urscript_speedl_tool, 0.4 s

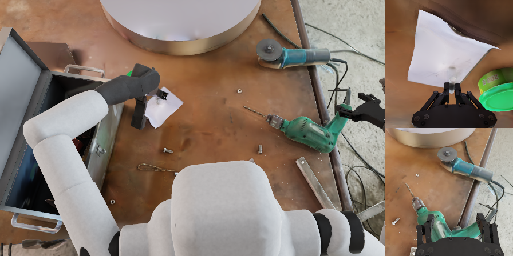R 443 898 436, -37 59 71, 88 -2 47, 72. L -134 1119 574, 11 95 29, -93 -1 37, 9. Camera 1151, -1 93 37, 100 1 0

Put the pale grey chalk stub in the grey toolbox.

speedl(in_tool([0.000, 0.000, 0.000, 0.00, 0.00, 0.00]), a=5) # right
rq_move(0) # right
speedl(in_tool([0.006, 0.037, -0.172, 0.03, -0.03, -0.17]), a=5) # left
rq_move(255) # left
